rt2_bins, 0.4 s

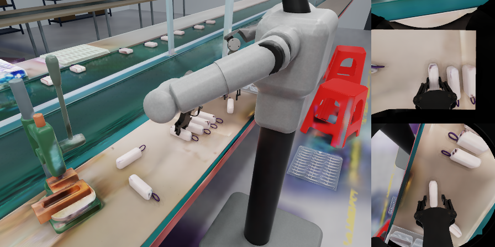R 287 -216 65, -13 26 -96, 90 44 0, 51. L 360 125 26, 29 -2 -96, -7 -100 0, 28. Camera -182 887 640, 48 -71 -52, -83 -55 -2

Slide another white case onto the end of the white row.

0 128 127 128 128 128 126 73 118 126 128 128 128 139 177
